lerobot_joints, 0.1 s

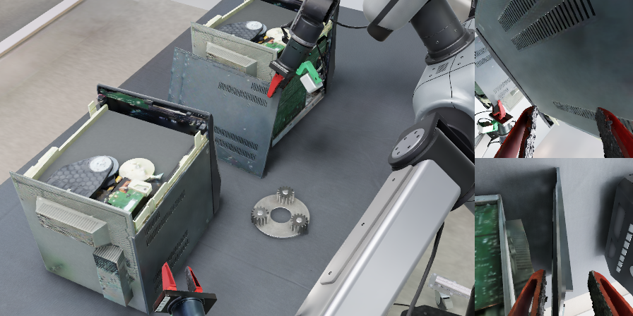R joints 41 141 -47 -21 -74 -75, 407 -108 228, 29 30 -91, 11 93 34, 31. L joints 12 102 -84 -137 52 18, 376 392 139, 70 -72 0, 62 60 50, 41. Camera -18 904 1015, 34 -65 -68, -89 -46 0
{"right_j1.pos": 41.3, "right_j2.pos": 140.5, "right_j3.pos": -47.2, "right_j4.pos": -20.6, "right_j5.pos": -74.1, "right_j6.pos": -75.2, "right_grip.pos": 33, "left_j1.pos": 11.8, "left_j2.pos": 102.3, "left_j3.pos": -83.9, "left_j4.pos": -136.5, "left_j5.pos": 52.1, "left_j6.pos": 18.3, "left_grip.pos": 44}

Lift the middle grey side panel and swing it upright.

{"right_j1.pos": 39.9, "right_j2.pos": 141.0, "right_j3.pos": -47.6, "right_j4.pos": -22.0, "right_j5.pos": -74.1, "right_j6.pos": -75.2, "right_grip.pos": 34, "left_j1.pos": 12.1, "left_j2.pos": 100.8, "left_j3.pos": -82.0, "left_j4.pos": -136.3, "left_j5.pos": 51.9, "left_j6.pos": 18.5, "left_grip.pos": 45}
